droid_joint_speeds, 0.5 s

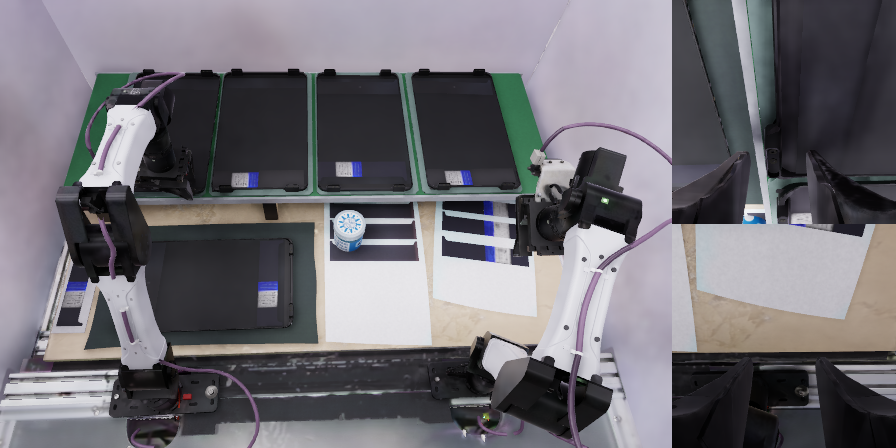R joints -26 61 74 -79 -11 -23, 179 -370 223, 43 -1 -90, -2 -100 0, 41. L joints -1 118 109 -80 -6 -89, 401 279 121, 1 9 -100, 100 -4 1, 37. Camera -180 19 963, 49 -6 -87, -6 -100 3

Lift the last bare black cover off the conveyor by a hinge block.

[0.00, 0.00, 0.00, 0.00, 0.00, 0.00, 0.55, 0.00, 0.00, 0.01, 0.00, 0.00, 0.00, 0.98]
